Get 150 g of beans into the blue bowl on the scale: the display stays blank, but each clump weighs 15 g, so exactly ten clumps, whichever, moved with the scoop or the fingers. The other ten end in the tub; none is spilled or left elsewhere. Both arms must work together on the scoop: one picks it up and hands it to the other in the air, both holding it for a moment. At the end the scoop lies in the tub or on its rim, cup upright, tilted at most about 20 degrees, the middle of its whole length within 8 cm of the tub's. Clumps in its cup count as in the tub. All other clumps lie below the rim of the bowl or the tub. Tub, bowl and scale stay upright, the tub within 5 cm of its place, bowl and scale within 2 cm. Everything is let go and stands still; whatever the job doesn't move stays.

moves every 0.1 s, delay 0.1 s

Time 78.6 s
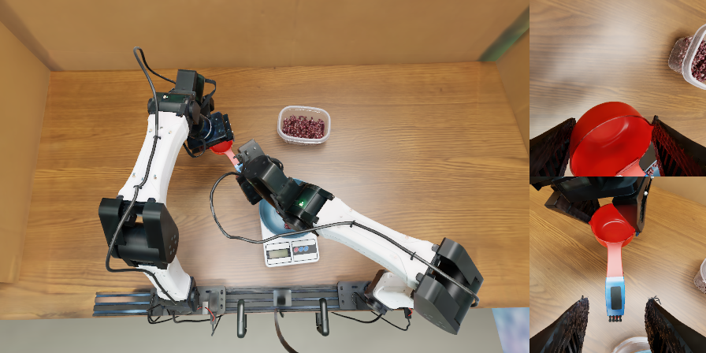C570 R483680320452562561579500562047 L464688344529594519592467521064

R487524512499497498500
R491513512
R492508511
R494503509500499501494
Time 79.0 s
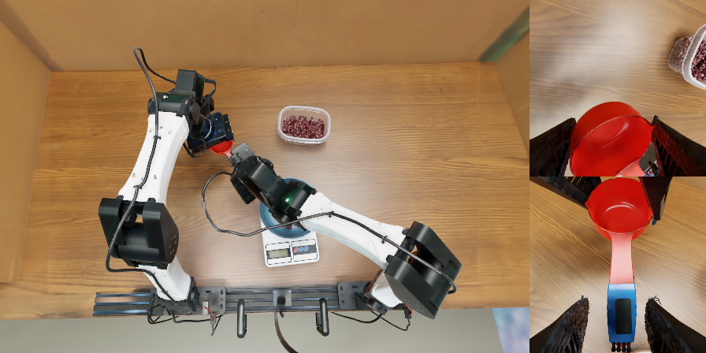C570 R479689322452565559577499563047 L464688344529594519592467521064

R495500509500499501494
R495497509501499502488
R495496509501499502488
R496496509501499501488
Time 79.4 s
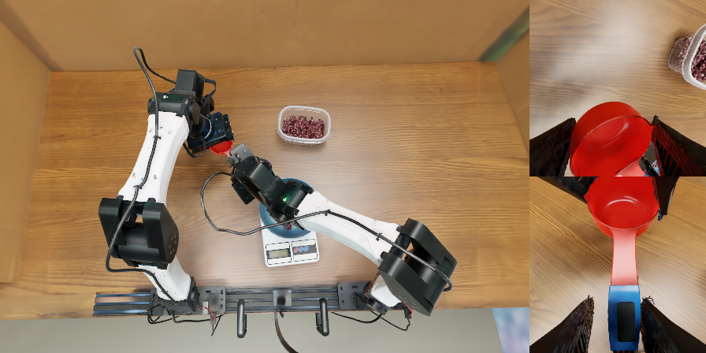C570 R479691323452565559577499564036 L464688344529594519592467521064

R496497509501499501488
R495497508501499501488
R495496507501499501488
R495496507501499501489
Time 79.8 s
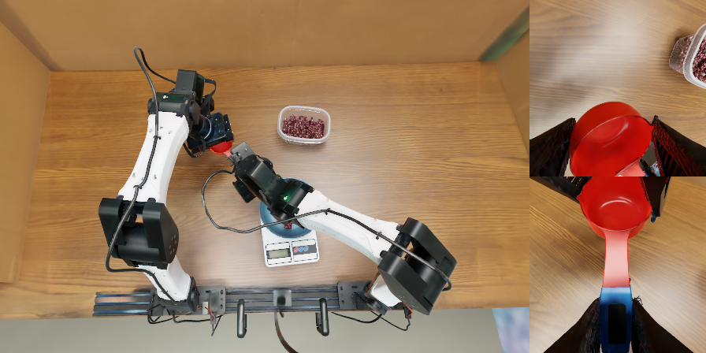C570 R479691323453565559578499563021 L464688344529594519592467520064

R494496507501499502494
R494496506501499502494
R494496506501499502494
R495496506501499502504
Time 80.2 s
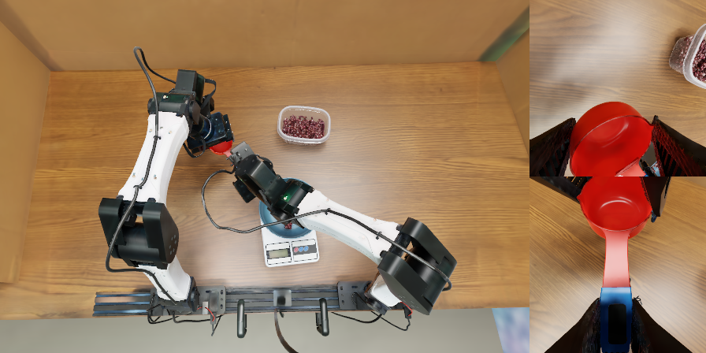C570 R479691323453565559577499563020 L464688344529594520592467520064

R494496506
R494496506
R495496506
R494496506
R494496506
R495496506
R495496506
R494496506 L501500500500499499527
R495496506 L501500500500500499527
R495496506 L499501499500501500514
R495497506 L498502499
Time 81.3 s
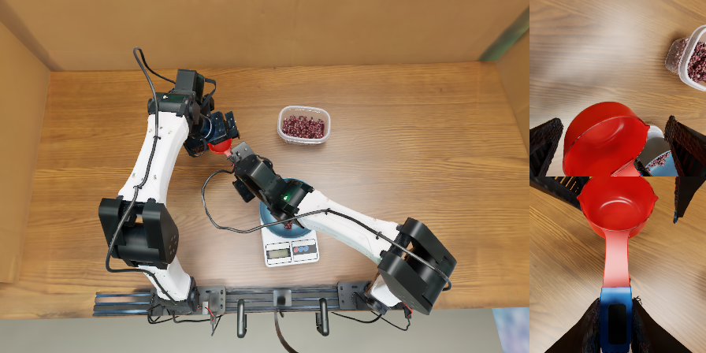C570 R479691324453565560578499563020 L465687344531593520591465522090

R495497506 L497502499500502503500
R495497506 L496502499500502503500
R495496506 L496502499500502503500
R495496506 L496502499500502503500
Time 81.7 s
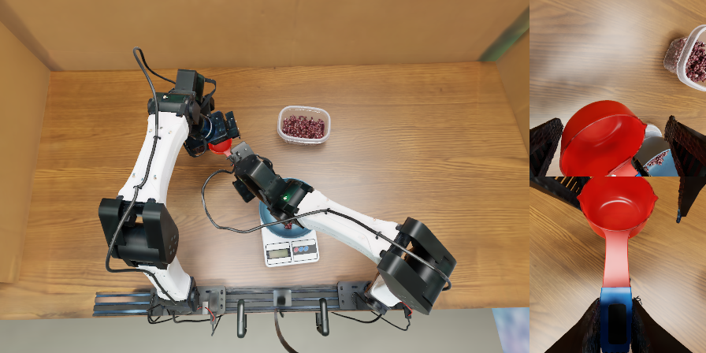C570 R479691324453565559577499563020 L466687344532593520591464523090

R496496505 L490489503500502503500
R496494505 L484476507500502503500
R496494506 L473462507505503506500
R497494506 L460462505508503509500
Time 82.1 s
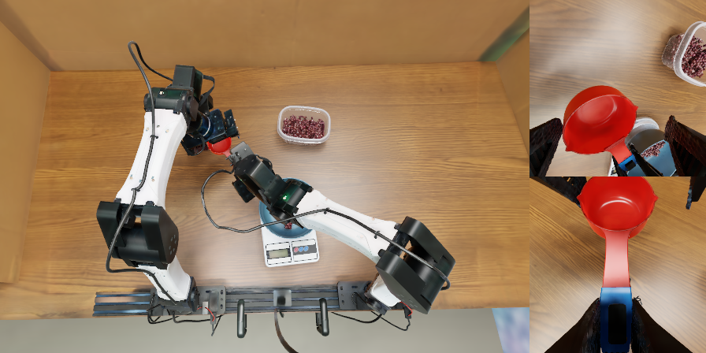C570 R479691324452565559577499563020 L465681343532593519591464523090

R506493513500504501500 L451484483509504516500
R515492520500508501500 L446495465513505522500
R529491529500515501500 L444503450515506526500
R540491536500521501500 L441509446514505528500
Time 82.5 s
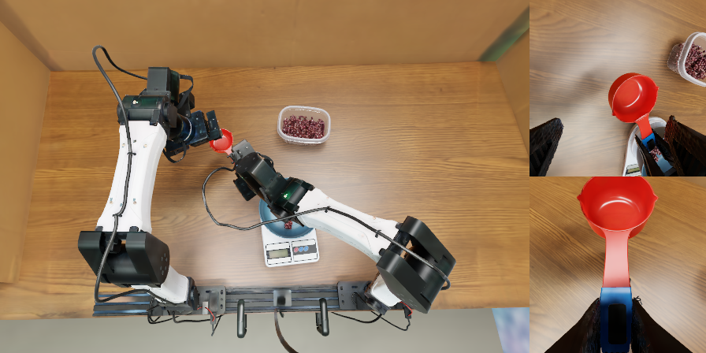C570 R481691326454566560579499561020 L454675336524592530593470519090

R545488539500525501500 L443514451510505527500
R545485540501526501500 L447516456507504526500
R545484541502527502500 L457514467504504523500
R546487541502527501500 L464512474502504520500
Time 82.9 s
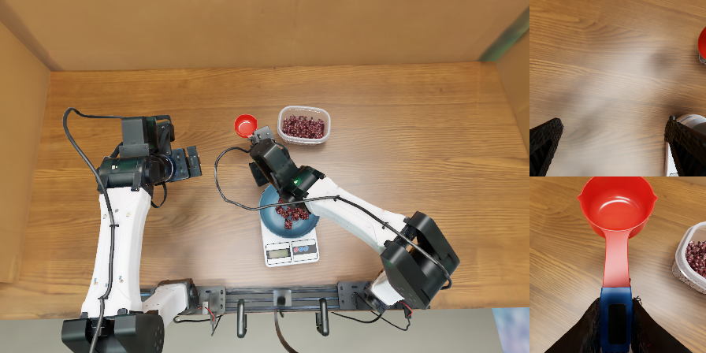C570 R494691336469568567590499543020 L440676321507589545598485514090

R550494542501527501500 L474509486500503515500
R553499543501527500500 L480508493498502511500
R553505541500527499500 L485508497497502509500
R550508539500527499500 L486508498496501508500
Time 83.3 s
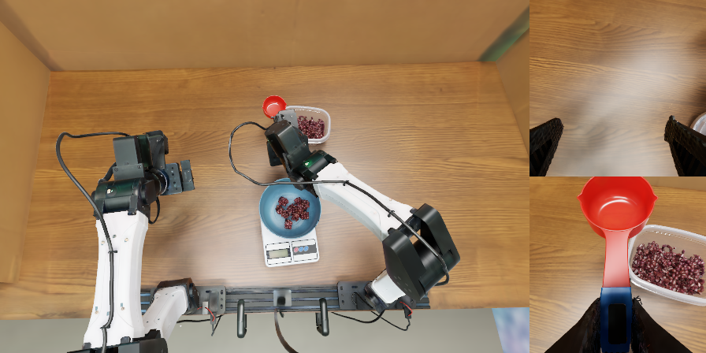C570 R508690348487568572598499518020 L436676316501588548599492512090

R541512532501523500500 L487507498496501508500
R534516526501519500500 L487506498497500507500
R524517518502512500500 L487506498497500507500
R516517514502508500500 L487506498497500507500
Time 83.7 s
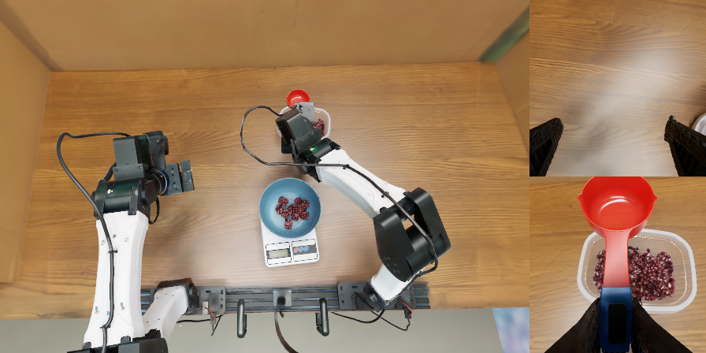C570 R520696356502569572600499498020 L435676316501588548599493511090

R512512507501505499500 L487506498497500507500
R512513502499504498500 L487506498496500507500
R512510500499504498500 L487506498497500507500
R512509500499504498500 L490506499497501506500
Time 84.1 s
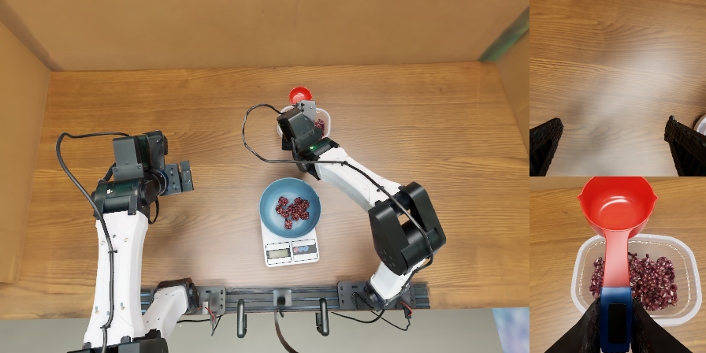C570 R520698359503568573600500496020 L435676316499588548599495511090

R512509500499504498500 L491506499497501505500
R512509500499504498500 L492506499497500505500
R512509500499504498500 L492506499497500504500
R512509500499504498500 L492506499497500504500
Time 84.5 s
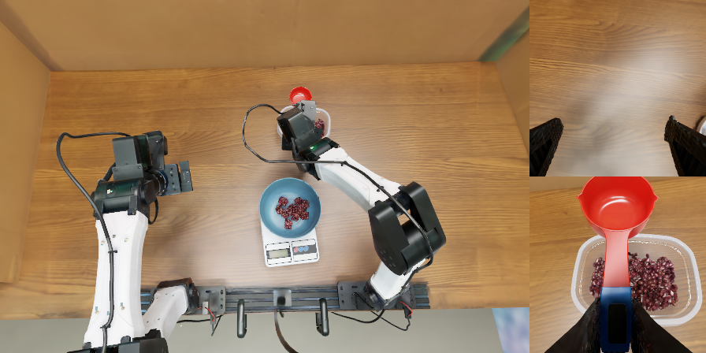C570 R520698359503568573600501495020 L434676316498588548599496511090

R512509500499504497500 L493506499497500504500
R512509500499504497500 L493506499497500504500
R510507501499503498500 L492506499497500504500
R509506500 L493506499497500504500
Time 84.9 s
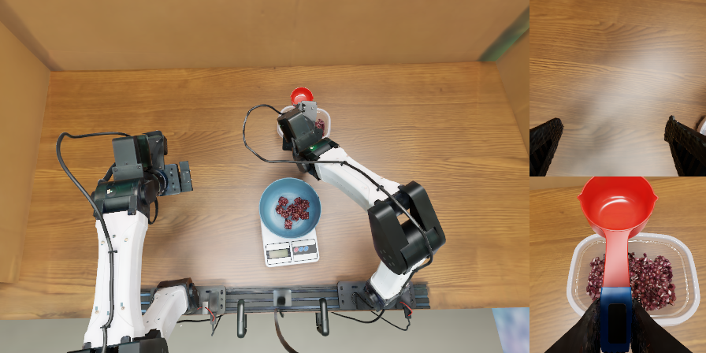C570 R521698359504568573600500494020 L434676316498588548599496511090

R508506500 L493506499497500504500
R507506500 L493506499497500504500
R507505500 L493506499497500504500
R507505500 L493506499497500504500
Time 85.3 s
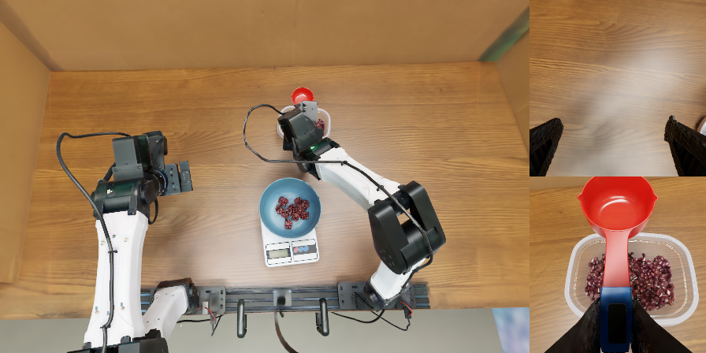C570 R521698359505568573600500494020 L434676316498588548599496511090

R507505500 L494506499497500503500
R507505500 L495506499497500502500
R507505500 L497504500
R506505500 L498503500
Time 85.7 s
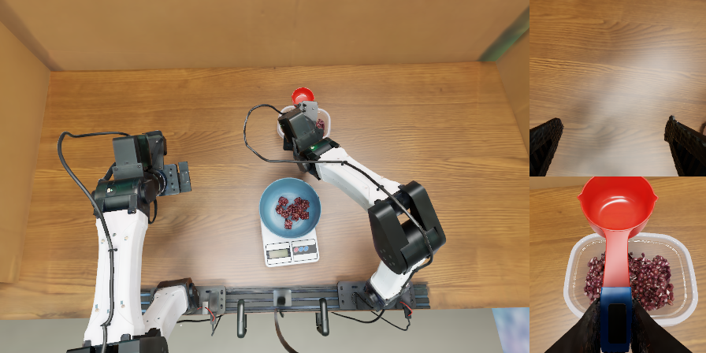C570 R522699359505568573600500493020 L433677316496588547599499511090

R504504500 L498503500
R502502500 L499502500
L499502500
L499502500
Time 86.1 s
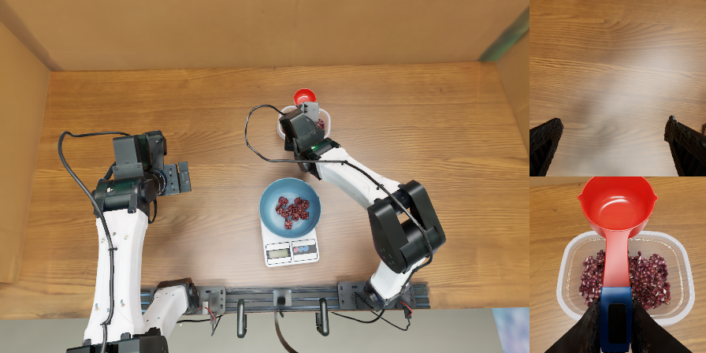C570 R523700359506568573600499492020 L432677316495588546599499511090

L499502500
R501502500498501500500 L499502500
R502503500496501500500
R502503501493502501500
R500499504492502502500
R495494508496501504500
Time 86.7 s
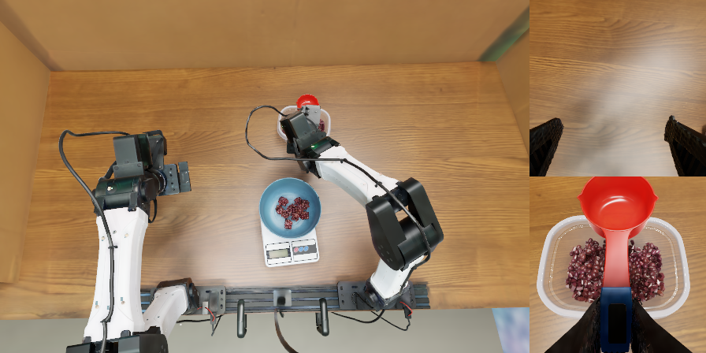C570 R526704357510574567599495490020 L432678316495589546599499511090

R492494508499500505500
R492496506500499505500
R492499505500499504500
R493501505500499504500
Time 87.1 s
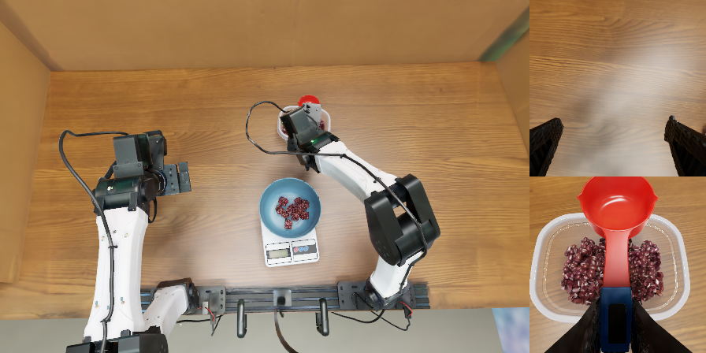C570 R526704358511575565599495488020 L432678316495589545599500511090

R493502504500499503500
R493504503500498503500
R494507502499498503500
R495508501499498502500
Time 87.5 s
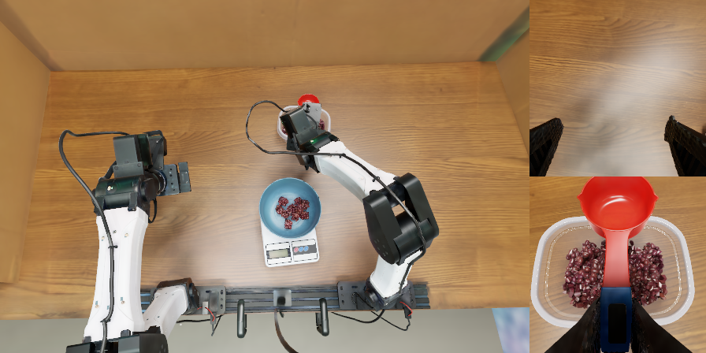C570 R525705359510575566599497488020 L432678316495589545599500511090

R496511499498498502500
R496513497497498501500
R497514496497498501500
R497514496497498501500
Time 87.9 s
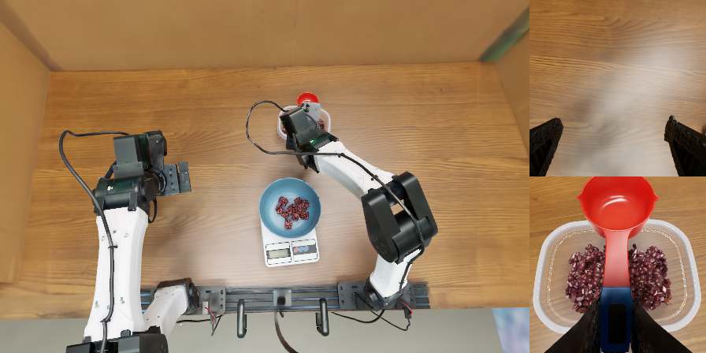C570 R525705360509573567599498488020 L432678316495589545599500511090

R497513495496498501500
R500500500500500500500
hold
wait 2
R500501500500500500514
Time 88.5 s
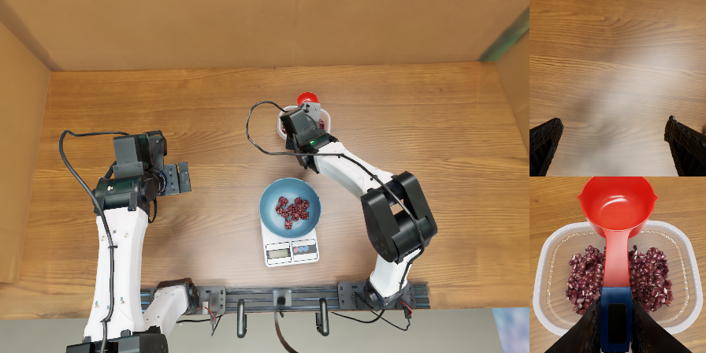C570 R525705360509573568599499488020 L432678316495589545599500511090

R500501500500500500511
R500501500500500500506
hold
hold
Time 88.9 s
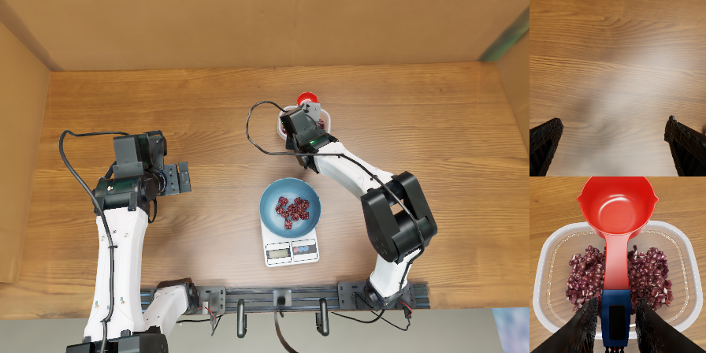C570 R525705360509573568599499488031 L432678316495589545599500511090

hold
R500499502500500500513
R500497504500500500513
R501491509500500500508
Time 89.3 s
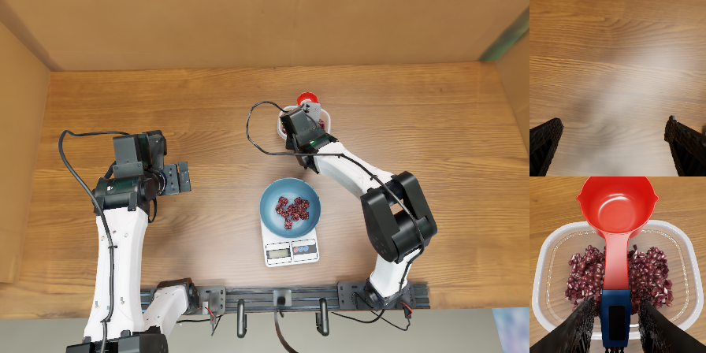C570 R525706360509573568599499488039 L432678316495589545599500511090

R500484513
R498467515
R496452514502498501500
R493441504503498502500
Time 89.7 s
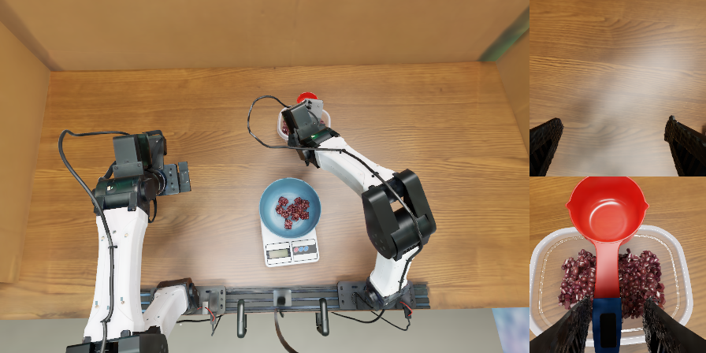C570 R527703362512575565599496486044 L432678316495589545599500511090

R491433495503498503500
R488431478503498504500
R483427470505498506500
R479434465505497507500
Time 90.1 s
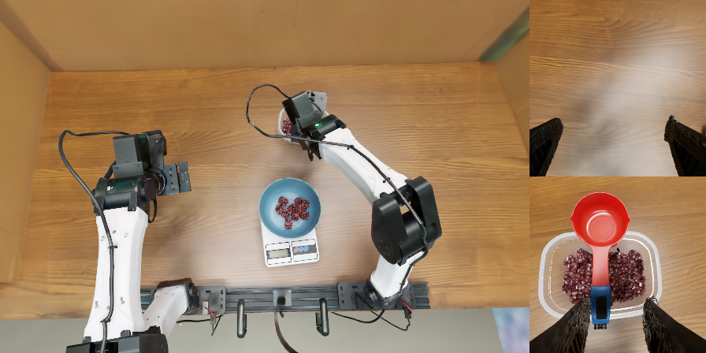C570 R528693357515579560599492486044 L432678316495589545599500511090

R479442467505498506500
R484453474504499506500
R487459480505500505500
R489465489505499505500
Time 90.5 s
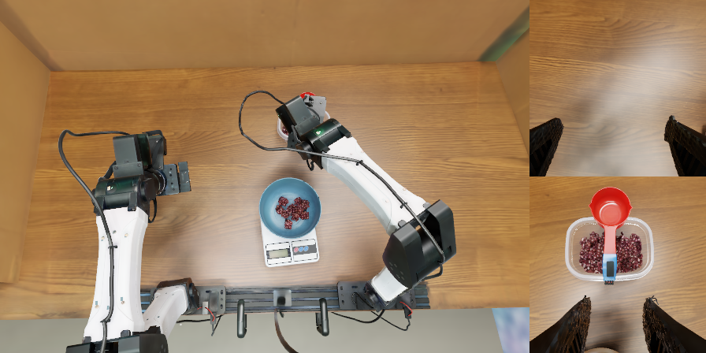C570 R525683346513580558599494487044 L432678316495589545599500511090

R491468495506499505500
R492471498506499505500
R492472498506499504500
R492472498506498504500
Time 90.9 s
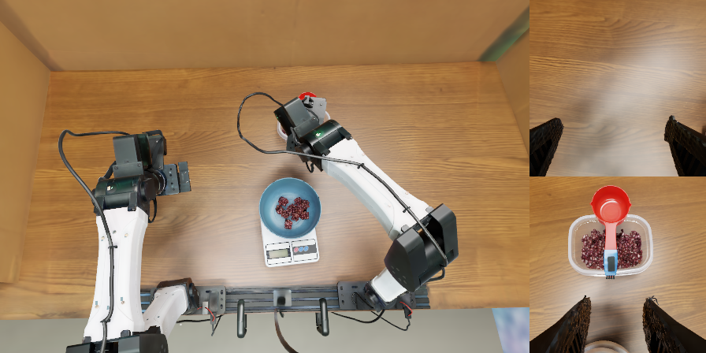C570 R524682345513580558599494486044 L432678316495589545599500511090

R492472498506498504500
R492472498506498504500
R492472498506498504500
R492472498506498504500
R492472498506498504500
R493475498505498503500
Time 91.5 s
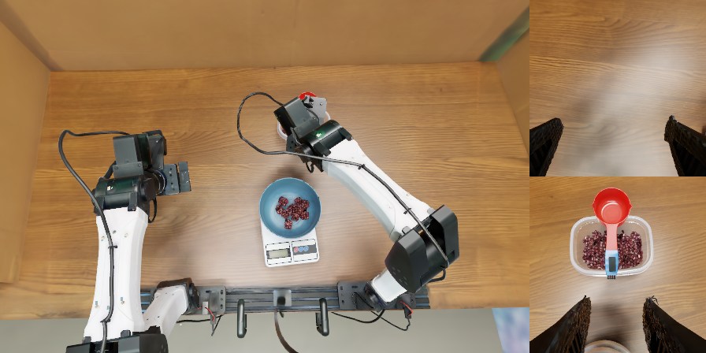C570 R524680345512580559599496487044 L432678316495589545599500511090

R496485499503499502500
R499496499
R500502499
R500502499
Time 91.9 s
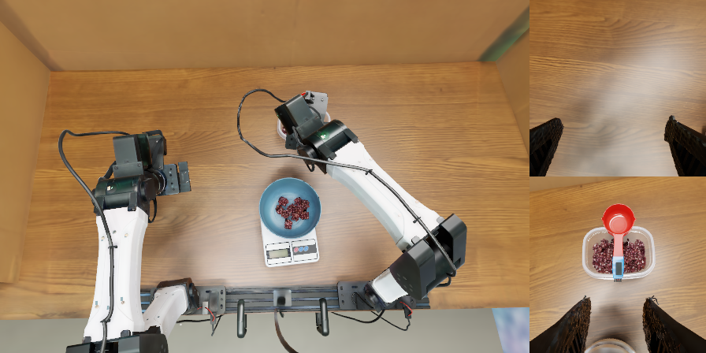C570 R522674345509577563599499487044 L432678316495589545599500511090

R500502499
R500502499
R500502499
R500502499
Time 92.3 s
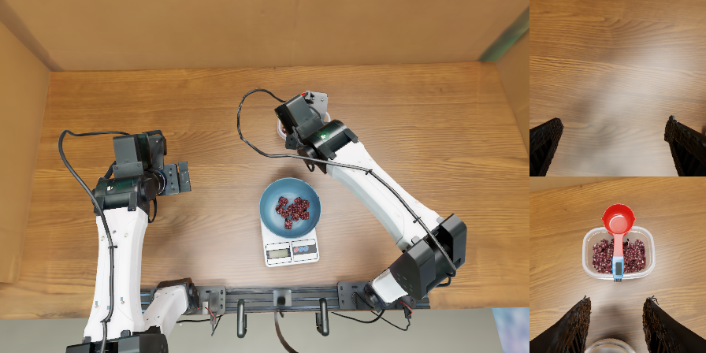C570 R522674345509577563599499487044 L432678316495589545599500511090

R500502499
R500502500
hold
hold
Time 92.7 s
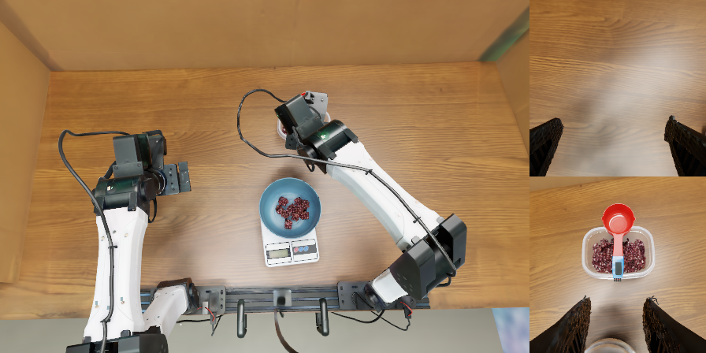C570 R522674345509577563599499487044 L432678316495589545599500511090

hold
hold
hold
hold
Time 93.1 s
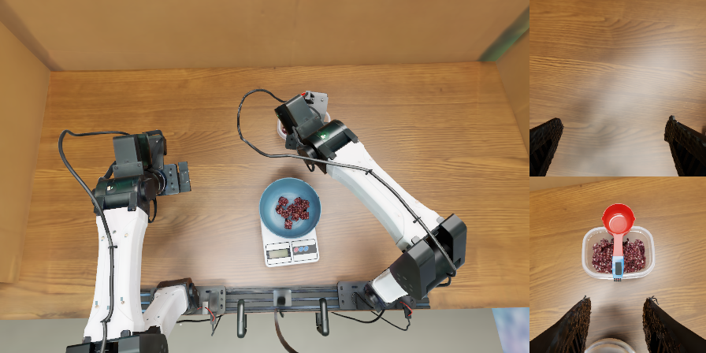C570 R522674345509577563599499487044 L432678316495589545599500511090

done
